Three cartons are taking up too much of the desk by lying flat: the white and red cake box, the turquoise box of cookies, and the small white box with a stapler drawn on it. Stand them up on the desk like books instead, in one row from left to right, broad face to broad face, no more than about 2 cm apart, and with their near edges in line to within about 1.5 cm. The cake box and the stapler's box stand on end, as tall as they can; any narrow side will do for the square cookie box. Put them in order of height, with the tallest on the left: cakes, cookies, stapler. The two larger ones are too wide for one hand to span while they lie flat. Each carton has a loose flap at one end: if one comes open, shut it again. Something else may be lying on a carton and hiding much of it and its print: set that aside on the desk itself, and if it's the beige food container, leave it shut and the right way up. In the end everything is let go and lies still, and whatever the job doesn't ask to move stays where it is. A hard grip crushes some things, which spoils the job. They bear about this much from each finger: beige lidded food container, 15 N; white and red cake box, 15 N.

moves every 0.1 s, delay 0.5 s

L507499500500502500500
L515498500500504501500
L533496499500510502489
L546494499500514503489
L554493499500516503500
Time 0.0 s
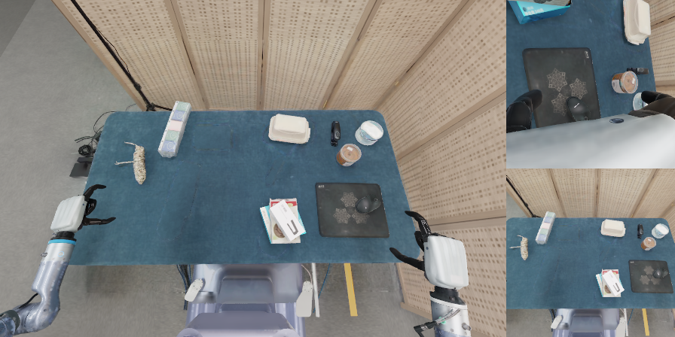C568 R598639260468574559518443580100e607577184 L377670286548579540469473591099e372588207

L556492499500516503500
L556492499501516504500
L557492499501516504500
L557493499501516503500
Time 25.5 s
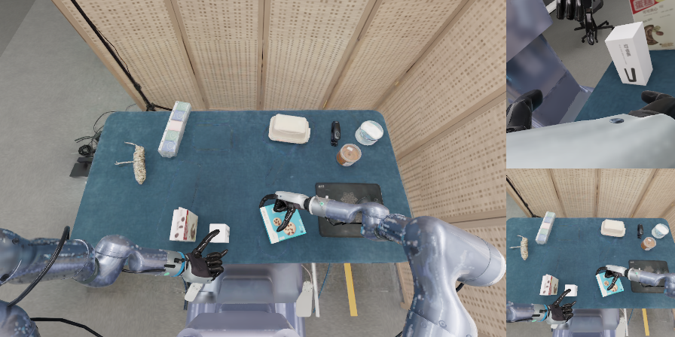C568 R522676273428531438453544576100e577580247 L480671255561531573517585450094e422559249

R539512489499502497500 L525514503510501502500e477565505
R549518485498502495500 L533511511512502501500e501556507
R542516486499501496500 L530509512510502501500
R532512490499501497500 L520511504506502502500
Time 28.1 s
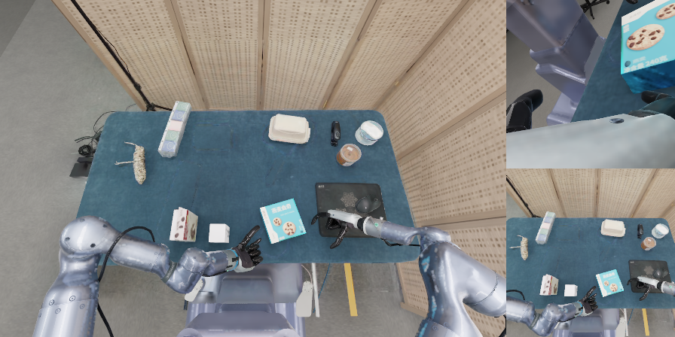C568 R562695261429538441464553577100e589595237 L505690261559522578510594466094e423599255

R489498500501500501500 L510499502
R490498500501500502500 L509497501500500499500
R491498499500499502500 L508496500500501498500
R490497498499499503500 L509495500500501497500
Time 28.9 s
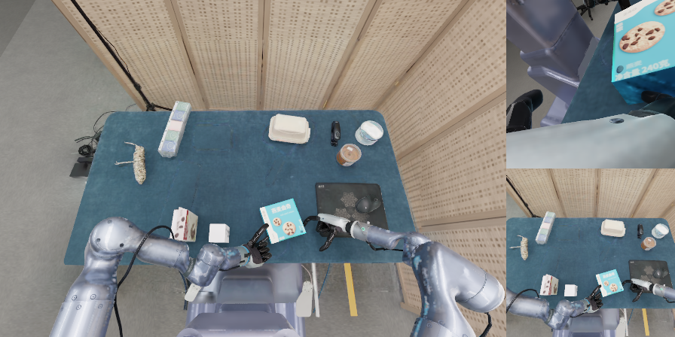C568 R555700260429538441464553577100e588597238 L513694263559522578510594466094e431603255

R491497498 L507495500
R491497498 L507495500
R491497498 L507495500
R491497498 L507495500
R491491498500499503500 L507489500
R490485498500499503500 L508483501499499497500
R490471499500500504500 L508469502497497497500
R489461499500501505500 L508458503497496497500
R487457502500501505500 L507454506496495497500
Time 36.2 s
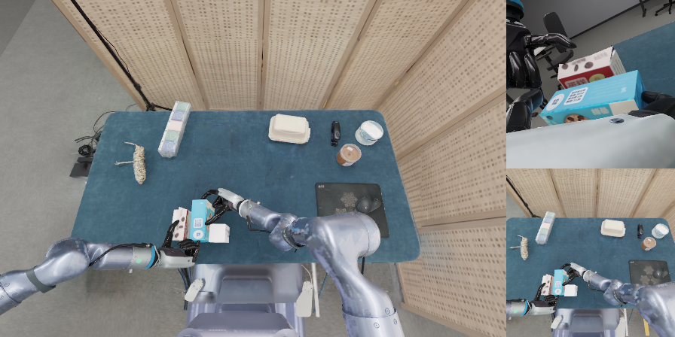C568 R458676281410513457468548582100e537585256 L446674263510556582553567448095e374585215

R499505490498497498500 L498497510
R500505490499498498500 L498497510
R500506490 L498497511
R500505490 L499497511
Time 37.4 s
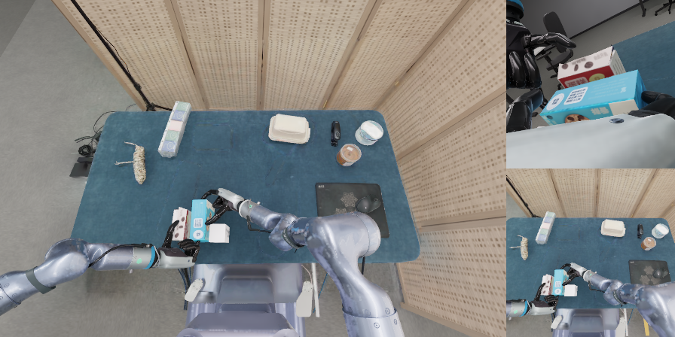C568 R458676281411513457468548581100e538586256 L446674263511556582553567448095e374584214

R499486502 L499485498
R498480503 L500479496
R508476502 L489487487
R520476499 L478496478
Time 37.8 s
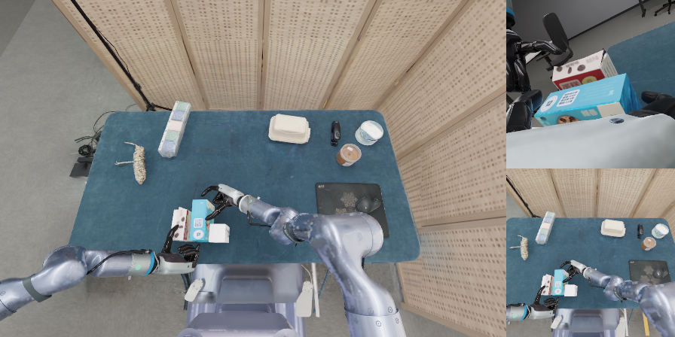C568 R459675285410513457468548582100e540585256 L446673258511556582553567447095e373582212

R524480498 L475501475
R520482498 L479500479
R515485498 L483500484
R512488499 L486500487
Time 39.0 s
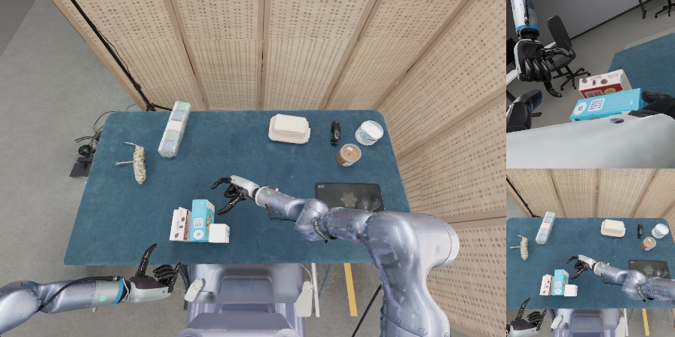C568 R471658286411513457468548582100e554571254 L433667245510556582553567447095e372574192

hold
hold
hold
hold
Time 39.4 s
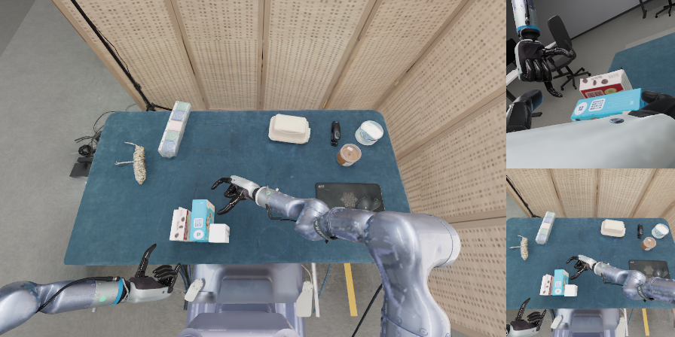C568 R471658286411513457468548581100e554570254 L433667245510556582553567448095e372574192

hold
hold
hold
hold
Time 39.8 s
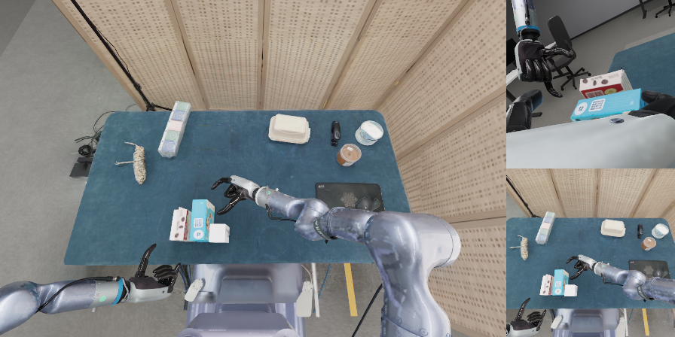C568 R471658286411513457468548581100e554570254 L433667245510556582553567448095e372574192

hold
hold
hold
hold
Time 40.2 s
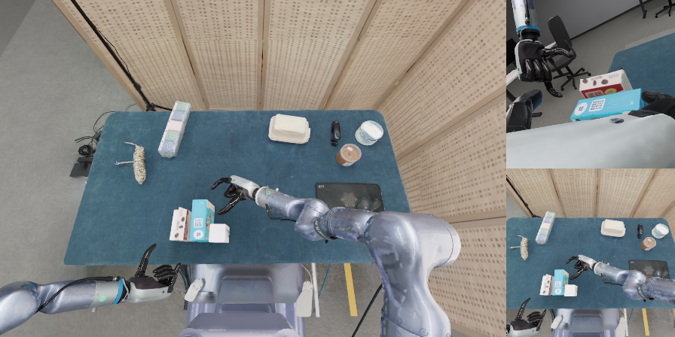C568 R471658286411513457468548581100e554570254 L433667245510556582553567448095e372574192

done
